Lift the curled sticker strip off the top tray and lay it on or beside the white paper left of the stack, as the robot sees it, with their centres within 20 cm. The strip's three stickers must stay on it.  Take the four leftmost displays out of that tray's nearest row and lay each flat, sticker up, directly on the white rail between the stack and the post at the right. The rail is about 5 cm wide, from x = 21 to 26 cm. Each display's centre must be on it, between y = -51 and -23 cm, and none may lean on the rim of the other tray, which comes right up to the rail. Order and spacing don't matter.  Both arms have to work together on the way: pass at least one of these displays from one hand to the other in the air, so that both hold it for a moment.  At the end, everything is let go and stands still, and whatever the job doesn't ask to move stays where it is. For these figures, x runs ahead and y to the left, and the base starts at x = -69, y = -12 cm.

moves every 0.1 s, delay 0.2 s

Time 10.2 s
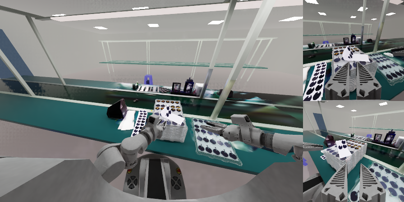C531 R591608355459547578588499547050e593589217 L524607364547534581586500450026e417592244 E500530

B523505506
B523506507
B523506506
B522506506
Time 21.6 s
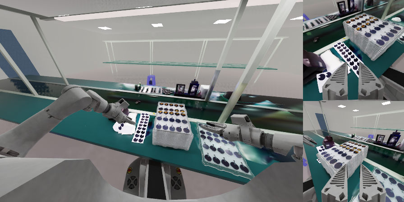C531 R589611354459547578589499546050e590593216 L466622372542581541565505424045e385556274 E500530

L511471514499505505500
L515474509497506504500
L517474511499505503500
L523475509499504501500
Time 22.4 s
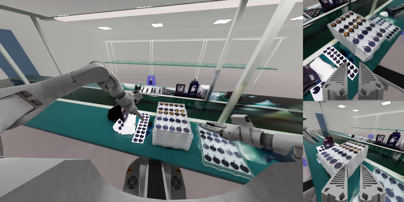C531 R589611354459547578589499546050e590593216 L484611373539588525552501415045e392529300 E500530

L538513492503495494500e505512504
L539513494505493493500
L534516491503494493500
L532517489502496494500
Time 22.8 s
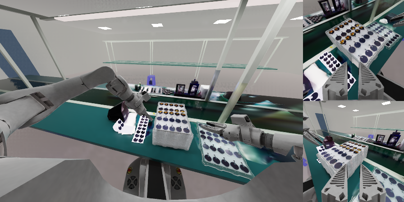C531 R589611354459547578589499546050e590593216 L499612373543584532557502418045e395532304 E500530

L527516488501497496500e506510504
L525516487e508507507
L518507494
L516506494
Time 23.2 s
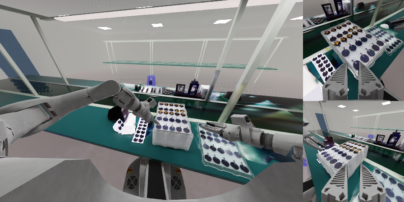C531 R589611354459547578589499546050e590593216 L510620369547580537562501421045e397539305 E500530

L509506494
L504503496
hold
hold
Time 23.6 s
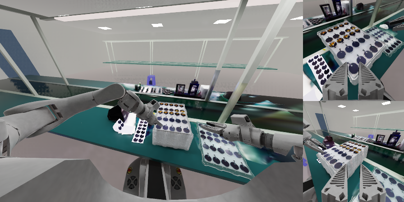C531 R589611354459547578589499546050e590593216 L515621367547580538562501421045e400541307 E500530

hold
L500505498
L499509498500499500500
L499508499
L499505500
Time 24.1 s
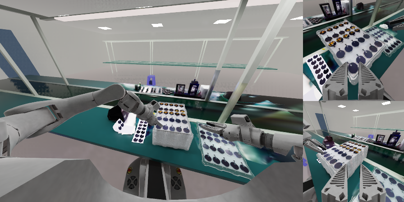C531 R589611354459547578589499546050e590593216 L515623367547580537562500422045e400542307 E500530

L499503501
L499502501
L499501501
L499501501
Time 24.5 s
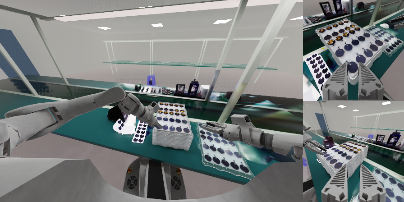C531 R589611354459547578589499546050e590593216 L515625366547580538563500422045e400543306 E500530

L499501501
L499501501
L499501501501500500481
L499501501501500500481
L499501499500500500488
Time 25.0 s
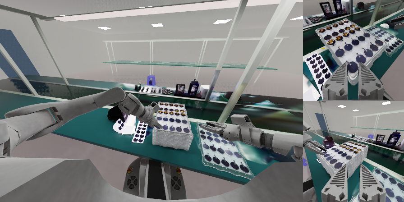C531 R589611354459547578589499546050e590593216 L515625366547580538563500422042e400543306 E500530

L499501499500500500488
L499501500500500500488
L501495502
L503489505
L504483507e505486509
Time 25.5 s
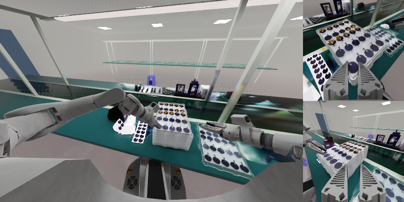C531 R589611354459547578589499546050e590593216 L515625367547579538563500422039e400543306 E500530

L504479509e505484509
L502484508
L501492505
L499498501
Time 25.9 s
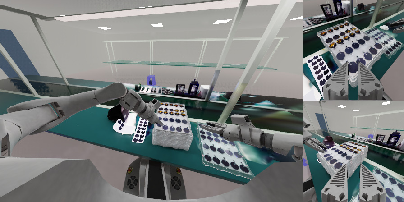C531 R589611354459547578589499546050e590593216 L517620368547580538563500422039e401540308 E500530

hold
hold
hold
hold
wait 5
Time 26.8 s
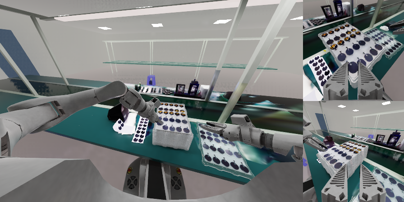C531 R589611354459547578589499546050e590593216 L517619369547579538563500422039e402539309 E500530

R493499502502498502500 L509495502
R485499504504496503500 L517491504
R472497508508493506500 L525488505
R463495511511490509500 L529487505
R456494512512489511500 L532485506
R454493514513488511500 L532485506
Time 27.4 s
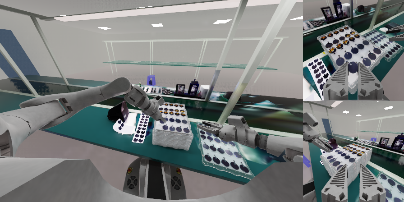C531 R580611356451538578585500553050e587594217 L523615371547579539563500423039e407538313 E500530

R454492514514488511500 L531485506
R456492515514488511500e494508523 L531485506e527481517
R462492513512490509500e500505522 L526488505e523480513
R471494511510492507500 L521486508
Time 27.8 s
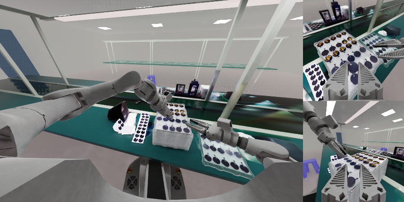C531 R561610361433516573574502567050e581599224 L535609373547580538563500422039e417535320 E500530

R479494508507494505500 L511493504
R485495507505496504500e505501512 L505498501
R492495504503498502500e508498504
R500499503 Le501495501
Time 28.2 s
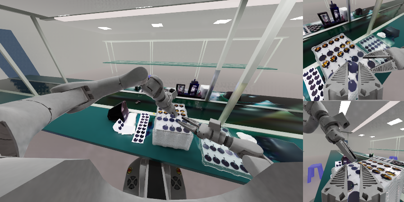C531 R549609364425501566566500575050e580601231 L541606374547579538563501422039e422530323 E500530

R501498502 L501502499e501495501
R500498501
R500498501
R500498501
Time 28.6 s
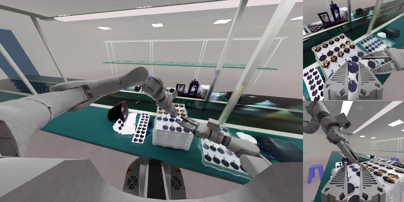C531 R548609365424500565565500576050e581600232 L541606375547579539563501422039e423529323 E500530

R500498501
hold
hold
hold
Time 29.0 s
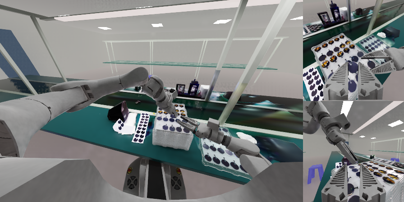C531 R548608365424499565565499576050e581600232 L542606374547579538563501422039e423529323 E500530

R494499505
R487499509
R484499512
R483499513e504500506
R486499512e506499505
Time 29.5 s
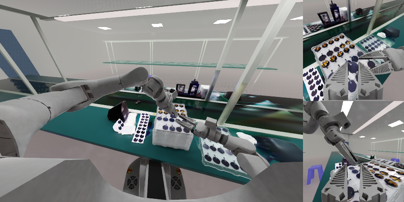C531 R545608367424499565565499576050e581601233 L542606374547579538563501422039e423529323 E500530

R491500509
R493499507
R494500506
R496501503500500500495
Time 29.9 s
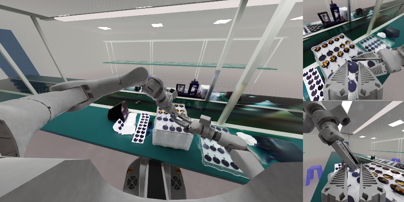C531 R540607372424499565565499576050e581601235 L542606374547579538563501422039e423529323 E500530

R499502501500500500495
R500503500499500499495
R500502500499500499495
R500502500500500500495
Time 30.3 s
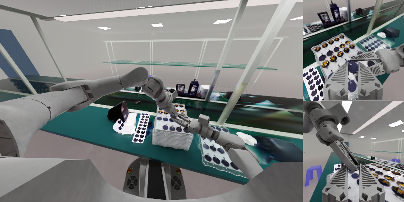C531 R539607373424499565565499576045e581601237 L542606374547579538563500422039e423529323 E500530

R500502500500500500495
R500502500500500500495
R500501500500500499495
R500501500500500499508
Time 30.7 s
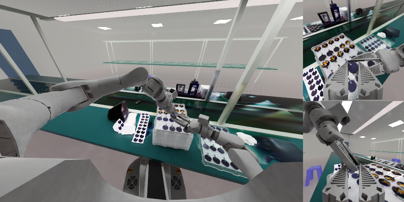C531 R539607373424498565565499576043e581601237 L542606374547579538563500422039e423529323 E500530

hold
hold
hold
L500500500500501500514
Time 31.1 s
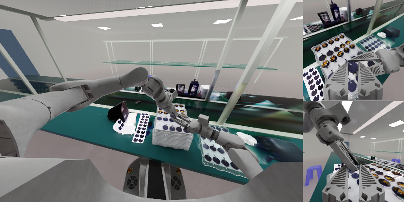C531 R539607373424499565565499576043e581601237 L542606374547579538563501422039e423529323 E500530

L500500500500501500510
L500499500500500500507
L499499503
L499499502
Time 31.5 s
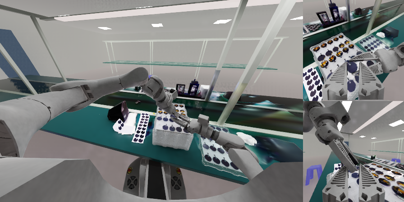C531 R539608373424499565565499576043e581601237 L542606374547580538562500422047e423529323 E500530

hold
L500491501
L500483501
L489483500
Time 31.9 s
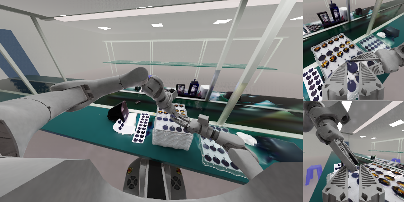C531 R539608373424499565565499576043e581601237 L542605374547580538563500422047e422528323 E500530

L479487499
R509500503499502500500 L459497497e466491484
R518500506498504500500 L446505494e454494475
R535502512496507499500 L437509496
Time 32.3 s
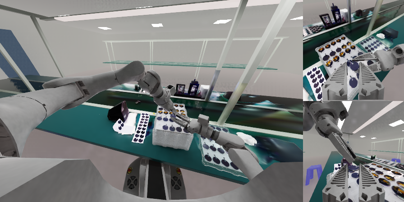C531 R539607373424500565565499576043e581601237 L536600373548579538562500422047e417525321 E500530

R547503516495509498500 L436510496
R556503519495511497500 L444511496
R561503521494512497500 L452510496
R563504522494512497500 L466507496
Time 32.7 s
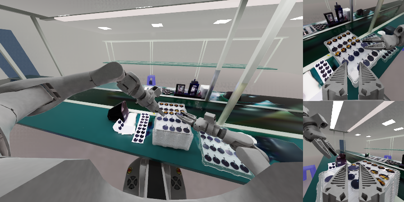C531 R555608379432504573573501568043e585600237 L515601372548579538562500422047e400524310 E500530

R564504523494513497500 L476506497
R563506527494514497500 L488504499
R561510529493514497500 L495503499
R555521535493515497500 L498502499
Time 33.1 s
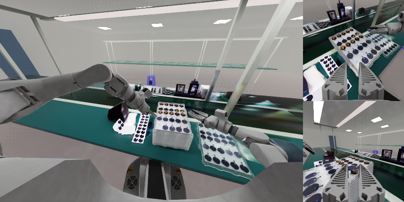C531 R581609388447514584585502553043e590598240 L503603371547579538563500422047e392523301 E500530

R549529540493516496500 L498501500
R530541542493516497500
R516547543493515497500
R502551542494513498500
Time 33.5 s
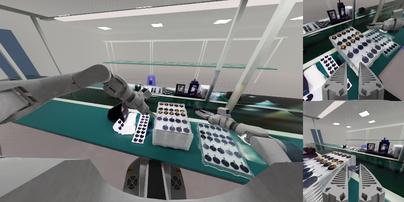C531 R602620401468525591594502533043e591597249 L502604371547579538563500422047e391523301 E500530

R497550542495513498500
R494542536496510498500 Le500493501
R494535531498508499500 Le501493501
R495529523499505499500 L501496503
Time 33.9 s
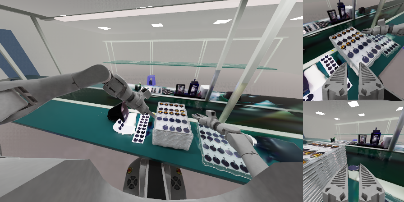C531 R605642417487535593599500514043e583599261 L502604370547580538563500422047e391523301 E500530

R492527517499503500500
R493523513
R493521511
R495514507
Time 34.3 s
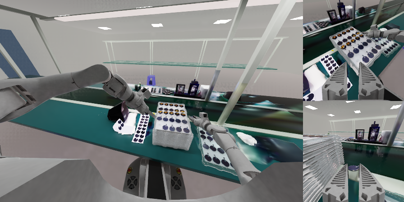C531 R604655425494537593600499507043e576598270 L502604371547580538563500422047e391522301 E500530

R496508504
R497506502
R496506502
R496503502
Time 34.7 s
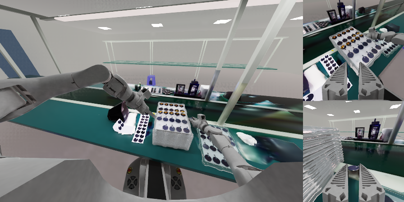C531 R603660427495537593600499506043e575597275 L502604371547579538563500422047e391522301 E500530

R496500501
R496500501
R496500500
R496500500
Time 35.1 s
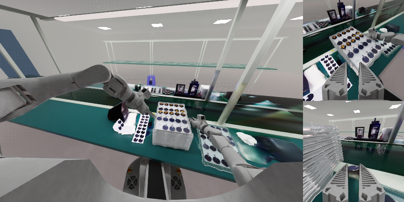C531 R603661427495537593600499506043e575596277 L502604371547580538563500422047e391522301 E500530

R496500500
R496501500
R498501500
hold
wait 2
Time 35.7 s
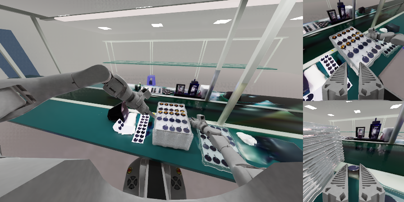C531 R602662427494537593600499507043e574596277 L502604371547580538563500422047e391522301 E500530

R500500500500500500514
R500500500500500500505
hold
hold
hold
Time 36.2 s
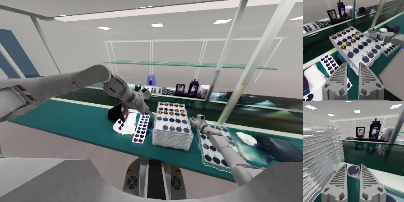C531 R602662427494537593600499507050e574596277 L502604371547580538563500422047e391522301 E500530

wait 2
R500491498
R500483495
R503477486
R504476479499500500500
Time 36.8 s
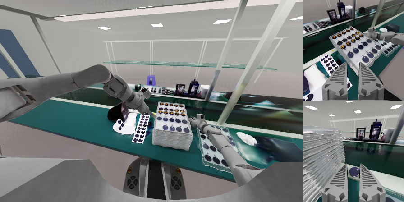C531 R601659427493537593600499508048e575597274 L502604371547580538563500422047e391522301 E500530

R502471468497498499500
R501467459496497499500
R499462452496497499500
R497462449495497499500
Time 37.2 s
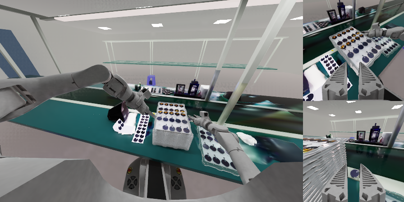C531 R601646419492538592600499509048e578600262 L502604371547580538563500422047e391522301 E500530

R490462447495496499500
R485462447495495499500
R473468448494495499500
R463473451494495498500
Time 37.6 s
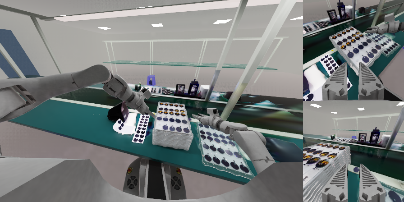C531 R599628400488543590599498514048e584600246 L502604371547580538563500422047e391522301 E500530

R453480456494495499500
R447486460494495499500
R444493468495496499500
R444498473496497499500
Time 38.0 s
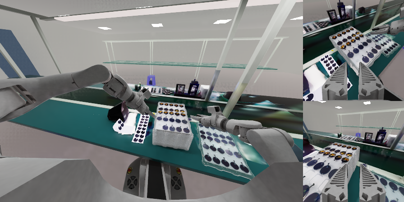C531 R583617382483550585598498521048e585600237 L502604371547580538563500422047e391522301 E500530

R448500477497497500500
R451500480497497500500
R455501482497498499500
R457499485497498499500
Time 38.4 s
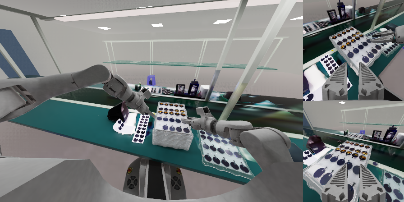C531 R560616372478554581596499527048e578601235 L502604371547580538563500422047e391522301 E500530

R460498486498498499500e516498510
R464500487497498498500e523496514
R469502489497498497500e515498515
R471503492498499498500
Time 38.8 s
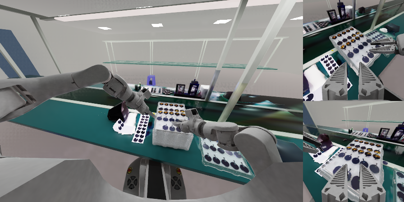C531 R541617366475557578595500530048e576602236 L502604371547580538563500422047e391522301 E500530

R477506497498500498500
R477509498e494502510
R484509501499500499500
R488508502498500499500
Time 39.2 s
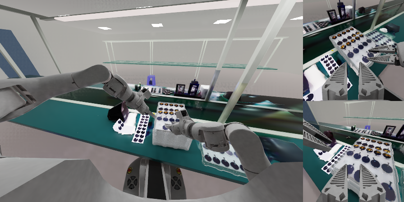C531 R529619363475561575595499532048e577602241 L502604371547580538563500422047e391522301 E500530

R495504502
R497500501e506499503
Re510498501
R503500501
